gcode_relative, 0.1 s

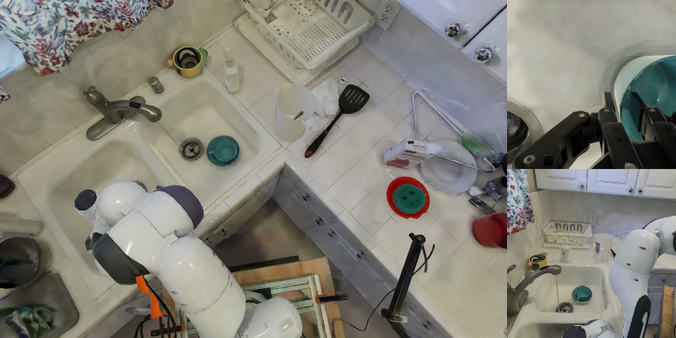R 361 457 -143, -15 9 -98, -86 48 17, 22. Camera 198 -41 1003, 28 -5 -96, -15 -99 0

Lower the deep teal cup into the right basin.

G91 G1 X0.0 Y0.0 Z0.0 A0.0 B0.0 C0.0 S0.2
